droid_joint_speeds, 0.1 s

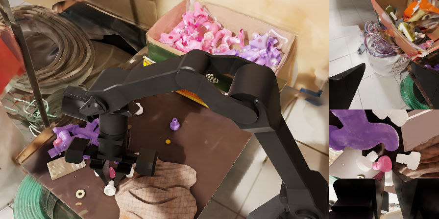R joints 37 125 90 -57 -22 76, 277 -17 16, -25 28 -93, -63 -77 -6, 12. L joints 0 70 75 -44 1 -1, 352 308 297, 78 -1 -63, 0 -100 2, 86. Camera -49 43 655, 54 -32 -78, -51 -86 0

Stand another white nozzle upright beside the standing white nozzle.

[0.00, 0.00, 0.00, 0.00, 0.00, 0.00, 0.98, 0.00, 0.00, 0.00, 0.00, 0.00, 0.00, 0.00]
